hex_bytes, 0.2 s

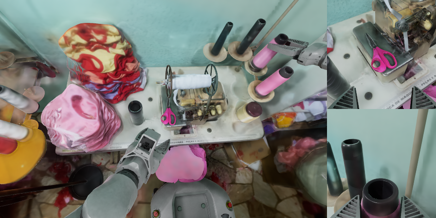R 530 465 519, -48 45 75, 84 0 54, 58. L 23 567 123, 30 76 57, 89 0 -46, 81. Camera 771, 8 92 38, 100 -8 0

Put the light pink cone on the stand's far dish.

7D4806818800800800D907FA8097F68008008004F7
